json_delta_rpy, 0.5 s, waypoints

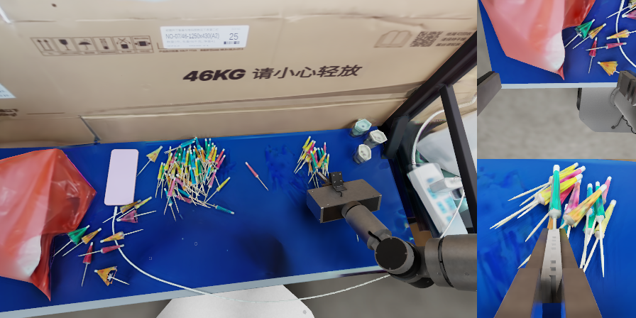R 519 -237 48, 75 11 -65, 14 -99 0, 0. L 386 447 280, 2 1 -100, 3 -100 0, 78. Camera 281 56 772, 38 -10 -92, -8 -99 8

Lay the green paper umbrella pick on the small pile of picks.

{"right": {"position": {"x": 4.0, "y": -0.4, "z": -2.8}, "rotation": {"roll": -0.1, "pitch": 0.1, "yaw": -0.1}}, "left": {"position": {"x": -0.1, "y": 0.2, "z": 0.0}}}
